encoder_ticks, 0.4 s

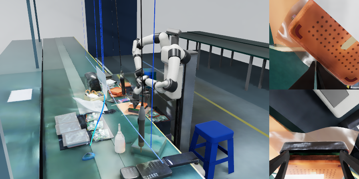R joints -68 49 -111 -117 -97 -30 -28, 214 -110 52, 10 13 -99, -71 70 2, 80. L joints -29 30 -76 -121 -36 75 -60, 316 -7 53, 8 -9 -99, -100 5 -8, 3. Camera 917 1635 848, -32 -88 -34, -94 34 0
1272,2609,782,717,944,1711,1727,80,1714,2390,1182,674,1635,2900,1371,3

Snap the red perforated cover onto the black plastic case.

1292,2591,792,741,924,1735,1728,80,1742,2382,1181,689,1640,2873,1374,4
